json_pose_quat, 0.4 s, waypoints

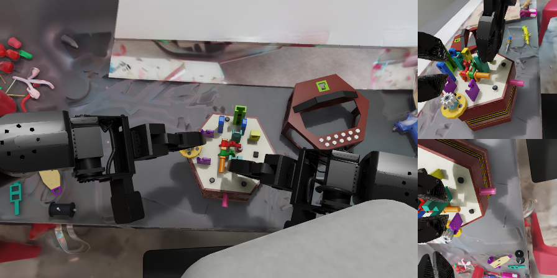R 324 -8 176, 28 58 -76, 13 77 63, 20. L 372 68 225, 21 -67 -71, 6 73 -68, 18. Camera 151 56 914, 31 -2 -95, -5 -100 0
{"right": {"position": [0.324, -0.008, 0.176], "rotation": [0.113, 0.107, 0.933, 0.324], "gripper": 0.020}, "left": {"position": [0.372, 0.068, 0.225], "rotation": [0.111, -0.009, 0.924, -0.366], "gripper": 0.018}}

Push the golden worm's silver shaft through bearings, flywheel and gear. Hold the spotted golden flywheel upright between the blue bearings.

{"right": {"gripper": 0.021}, "left": {"position": [0.370, 0.110, 0.209], "rotation": [0.119, -0.054, 0.863, -0.489], "gripper": 0.023}}
